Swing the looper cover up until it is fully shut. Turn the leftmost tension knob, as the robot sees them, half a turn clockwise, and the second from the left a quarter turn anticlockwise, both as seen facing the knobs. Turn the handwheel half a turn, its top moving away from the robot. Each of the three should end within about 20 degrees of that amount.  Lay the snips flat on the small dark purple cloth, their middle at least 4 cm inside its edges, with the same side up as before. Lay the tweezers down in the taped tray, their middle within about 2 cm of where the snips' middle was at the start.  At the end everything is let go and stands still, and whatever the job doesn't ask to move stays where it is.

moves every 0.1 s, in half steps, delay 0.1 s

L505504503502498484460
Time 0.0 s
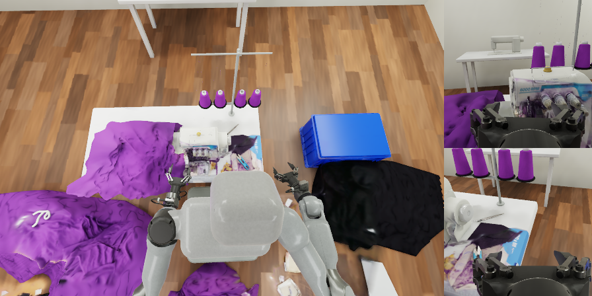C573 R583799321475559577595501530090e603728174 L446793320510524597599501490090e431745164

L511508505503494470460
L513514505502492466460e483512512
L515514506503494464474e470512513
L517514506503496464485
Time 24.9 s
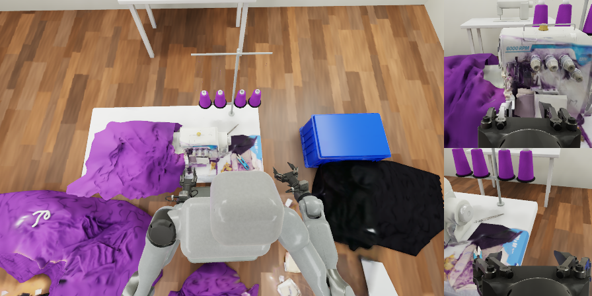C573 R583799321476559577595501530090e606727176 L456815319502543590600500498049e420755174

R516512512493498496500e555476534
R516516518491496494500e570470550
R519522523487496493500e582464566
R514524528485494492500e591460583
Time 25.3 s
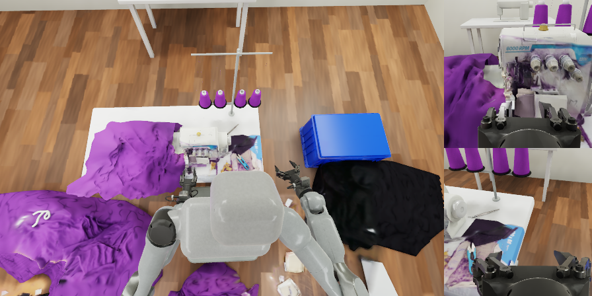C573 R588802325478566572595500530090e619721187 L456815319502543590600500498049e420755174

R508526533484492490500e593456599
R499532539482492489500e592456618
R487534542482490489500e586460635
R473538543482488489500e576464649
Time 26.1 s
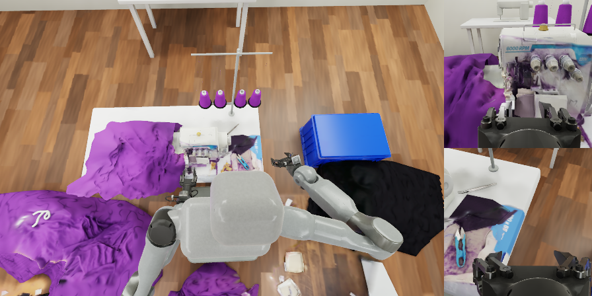C573 R581817340482584552593496538090e643711236 L456815319502543590600500498049e420755174

R403552517480482491500e498510675
R394554504480482491500e481520666
R388550495479482493500e467526657
R389542489481482493500e458530642
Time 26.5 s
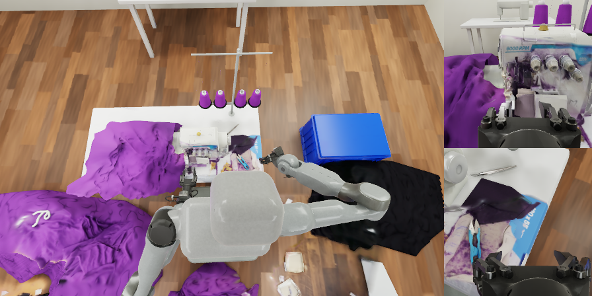C573 R563826341484592537588497547090e641713267 L456815319502543590600500498049e420755174

R393538482485482494500e450532624
R400534473487482495500e449534605
R413530470486484497500e451532587
R426522473488488497500e456528567
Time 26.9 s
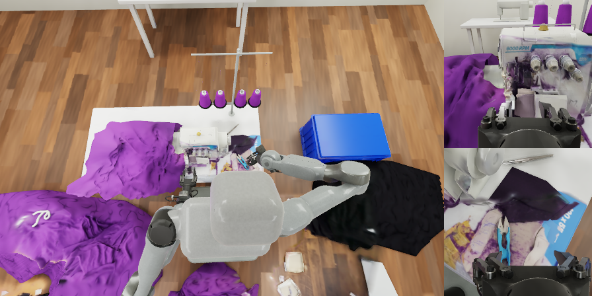C573 R544834336484596525582499557090e632719289 L456815319502543590600500498049e420755174

R445516480492492498500e465522549
R465508485496494499500e478514530
R485504492e491506512
R494502499
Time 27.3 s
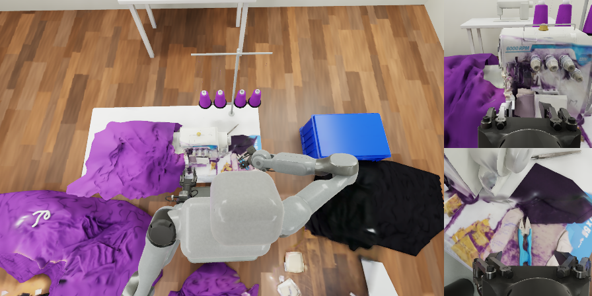C573 R538835334484596522581500559090e628722295 L456815319502543590600500498049e420755174

hold
hold
hold
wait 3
R497522505500500500460
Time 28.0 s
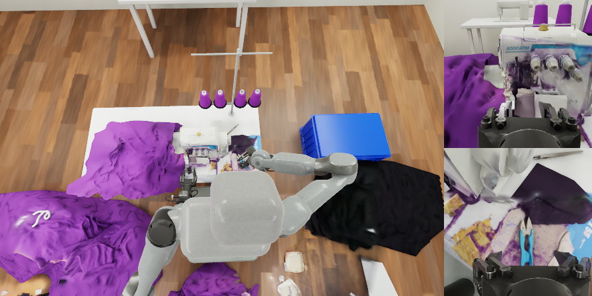C573 R538835334484596522580500559090e627722296 L456815319502543590600500498049e420755174

R493538513500500500460
R491542510498498500464
R492536506498498500483e475490535
R495530505500500500494e475482535
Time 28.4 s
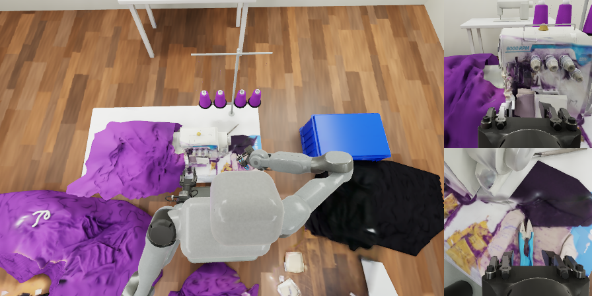C573 R536843336484596521581501559045e624724300 L456815319502543590600500498049e420755174

R498520508
R496516507
R496512507
R498508501e487484519
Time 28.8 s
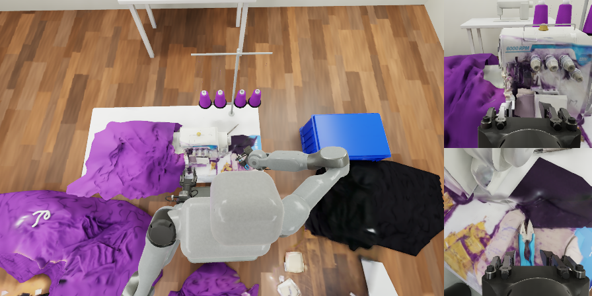C573 R536846337484596521580500560044e621722304 L456815319502543590600500498049e420755174

R498508500e484480521
R499508506
R498510508
R497510505
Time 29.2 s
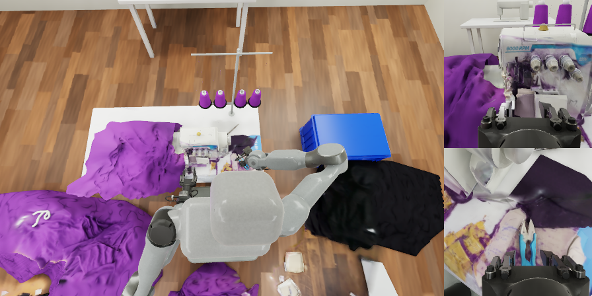C573 R535848338484596521580500560044e619721307 L456815319502543590600500498049e420755174

R498508500
R499504498500500500460e491488510
R500502500500500500460e493488511
R501498504500498500467
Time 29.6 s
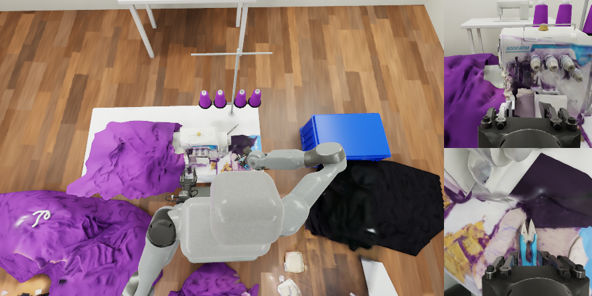C573 R535849337484597521580500560018e618720308 L456815319502543590600500498049e420755174

R501498504500500500482
R501498502500500500482
R500498502500500500482
hold
hold
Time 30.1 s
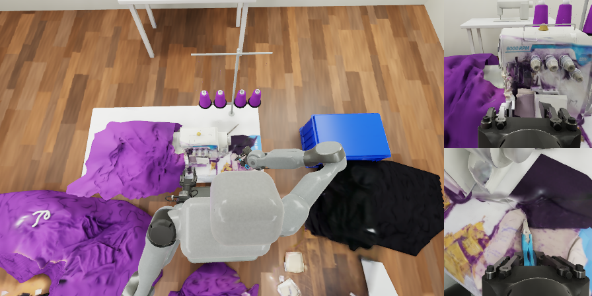C573 R535849338484597521580500560018e618719308 L456815319502543590600500498049e420755174

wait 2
R500480502
R500458506
R500454527502516500490
R499464543502532500490
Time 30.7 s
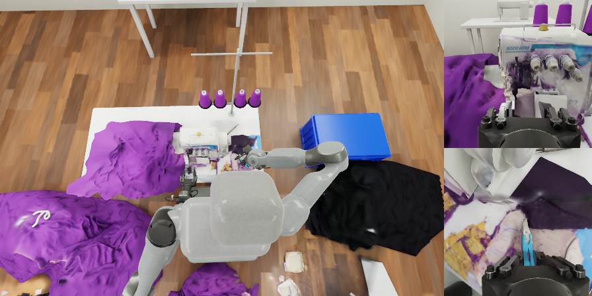C573 R536843339486597521583500556018e618717308 L456815319502543590600500498049e420755174

R496480549501536502490e483492518
R495488552502536500490e478496521
R501494554502536499490
R495496552502536500490
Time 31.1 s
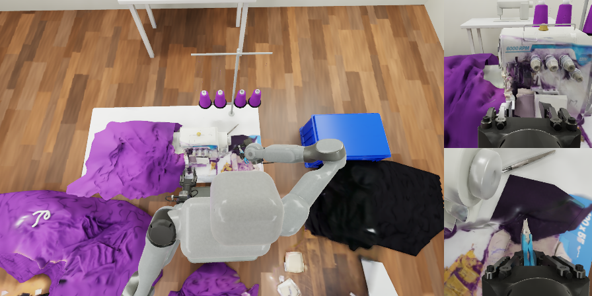C573 R536840349492597525595500531018e615717311 L456815319502543590600500498049e420755174

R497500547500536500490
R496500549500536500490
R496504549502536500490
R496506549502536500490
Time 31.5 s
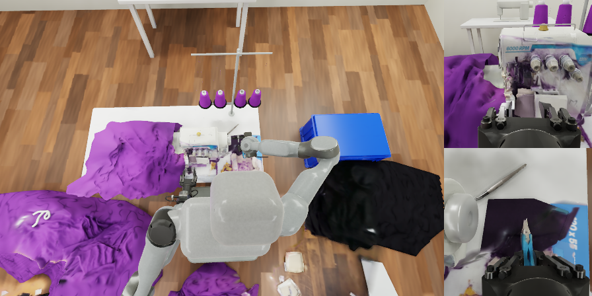C573 R536840360500596527600500502016e609720315 L456815319502543590600500498049e420755174

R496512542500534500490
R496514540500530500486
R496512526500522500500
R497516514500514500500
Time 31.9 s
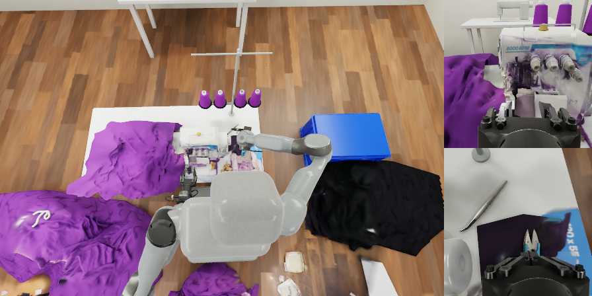C573 R536842367505596527599500484000e605723318 L456815319502543590600500498049e420755174

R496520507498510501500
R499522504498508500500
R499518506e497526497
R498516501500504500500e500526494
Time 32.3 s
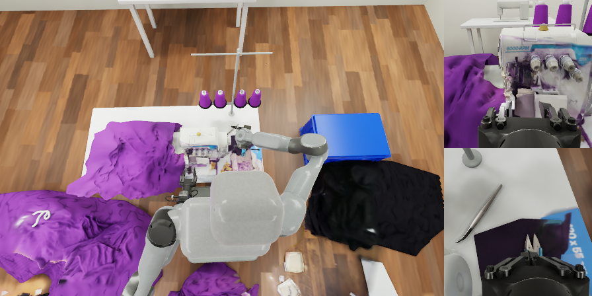C573 R536845369506596526598500479000e603726318 L456815319502543590600500498049e420755174

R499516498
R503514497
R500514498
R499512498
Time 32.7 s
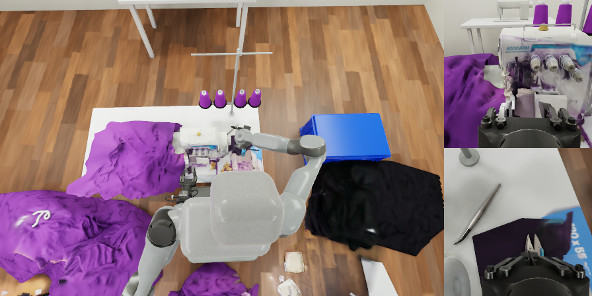C573 R536847369506596526597500477000e603728318 L456815319502543590600500498049e420755174

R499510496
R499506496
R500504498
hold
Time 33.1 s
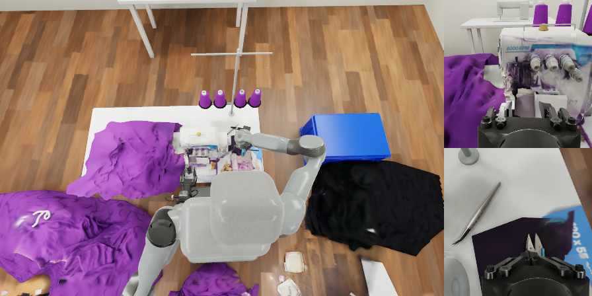C573 R536848369506596526597500477000e602729318 L456815319502543590600500498049e420755174

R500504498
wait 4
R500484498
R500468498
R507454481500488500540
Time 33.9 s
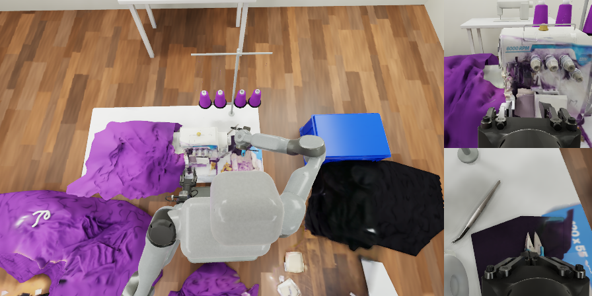C573 R536846368507596525597499477000e604728317 L456815319502543590600500498049e420755174

R511450464500476500540
R515468465500482500536
R512486478501492502516
R508494485500496500505
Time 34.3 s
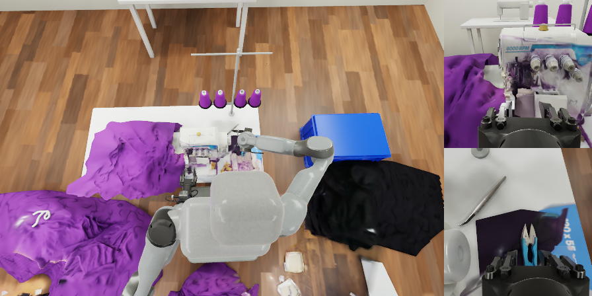C573 R537840362503596526599500489042e609724315 L456815319502543590600500498049e420755174

R507494487500496500500
R504494491500494500500
R507494489
R504494491500496500500
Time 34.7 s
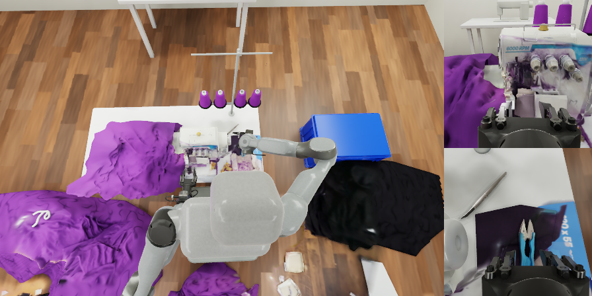C573 R538840359502597526600500492043e611723313 L456815319502543590600500498049e420755174

R503494495
R502496499
R502496500
hold
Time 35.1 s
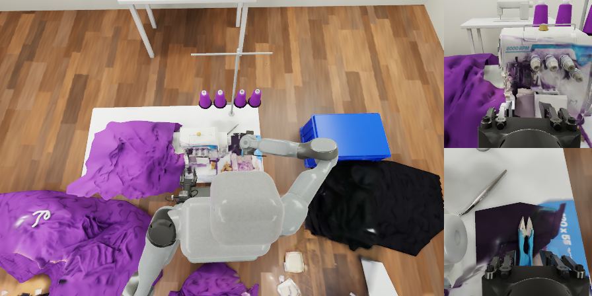C573 R539839358502597526600500493043e612723313 L456815319502543590600500498049e420755174

hold
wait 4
R500516506
R500528510500502500500
R500534508
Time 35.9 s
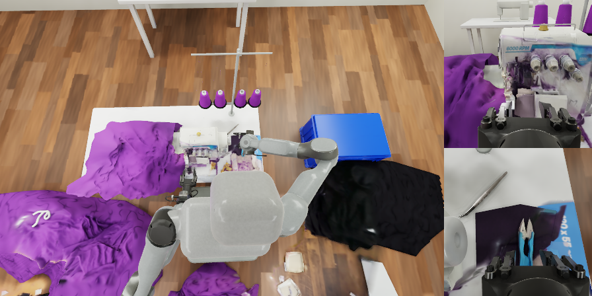C573 R539841360502596527600500492043e611723313 L456815319502543590600500498049e420755174

R499530504500502500500
R499524504
R500516500
R498512500
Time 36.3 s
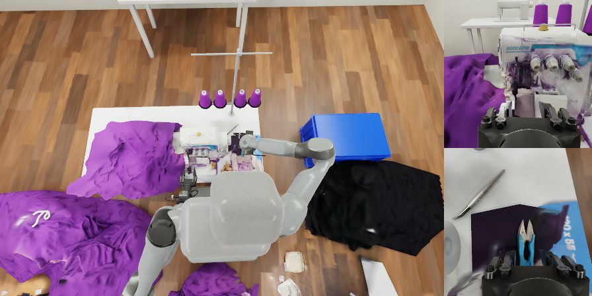C573 R539845361502596527600500492043e610725314 L456815319502543590600500498049e420755174

R498514501
R500516502
R500516502
R500516502
